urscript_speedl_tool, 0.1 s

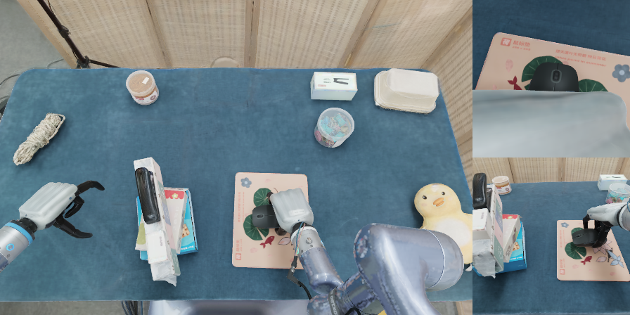R 98 798 141, -49 87 -10, -17 2 98, 57, tips -30 85 125, -44 130 145, -43 71 94, -50 77 71, -59 81 52. L -342 719 139, 54 84 -7, 9 3 100, 99, tips -12 67 141, -5 153 151, 13 75 101, 26 80 83, 41 83 71. Camera 836, 0 93 36, 100 1 0

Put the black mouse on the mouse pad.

speedl(in_tool([-0.033, -0.012, 0.053, 0.02, -0.01, 0.02]), a=5) # right
rq_move(170) # right
set_thumb([0.000, 0.000, 0.000]) # right
set_index([0.000, 0.000, 0.000]) # right
set_middle([0.000, 0.000, 0.000]) # right
set_ring([0.000, 0.000, 0.000]) # right
set_little([0.000, 0.000, 0.000]) # right
speedl(in_tool([0.000, 0.000, 0.000, 0.00, 0.00, 0.00]), a=5) # left
rq_move(2) # left
set_thumb([0.000, 0.000, 0.000]) # left
set_index([0.000, 0.000, 0.000]) # left
set_middle([0.000, 0.000, 0.000]) # left
set_ring([0.000, 0.000, 0.000]) # left
set_little([0.000, 0.000, 0.000]) # left
